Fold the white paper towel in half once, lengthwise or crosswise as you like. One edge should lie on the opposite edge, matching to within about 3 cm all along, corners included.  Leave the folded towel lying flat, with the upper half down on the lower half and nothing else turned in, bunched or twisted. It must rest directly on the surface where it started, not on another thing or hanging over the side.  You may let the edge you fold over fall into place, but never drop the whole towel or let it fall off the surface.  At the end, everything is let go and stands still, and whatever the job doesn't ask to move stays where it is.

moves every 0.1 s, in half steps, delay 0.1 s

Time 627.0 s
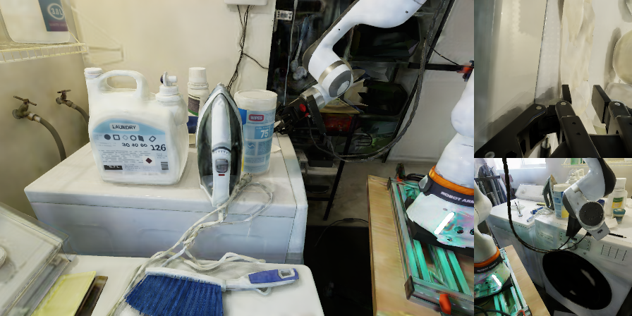C528 R533581454419554478447416489025e629457402

hold
R512496503500500500505
R524492505500500500505
R544470509504500485522
R562448513509500468517
R557416513516502448534
R538422511517506455525
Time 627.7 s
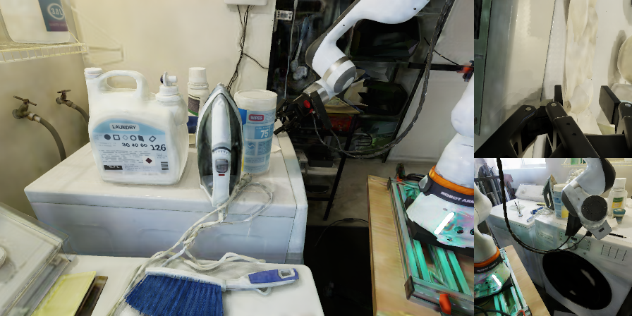C528 R540577455427564476437423486048e633455397

R522410506521506447516
R513436500519506458507
R510432503519506456514
R504420505519506456514
R497426510517506462517
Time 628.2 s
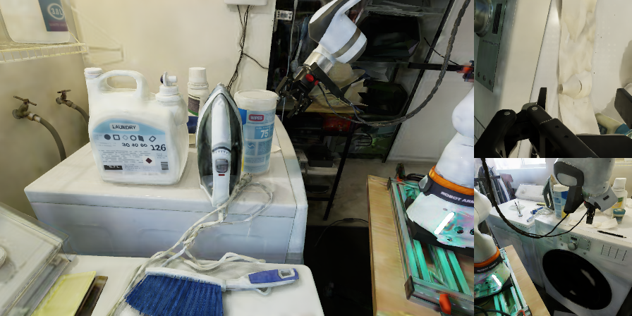C528 R545561455452587486416450480078e640451381

R487432510514506475507
R486456508506504488505
R487480510
R488494511
R488498511
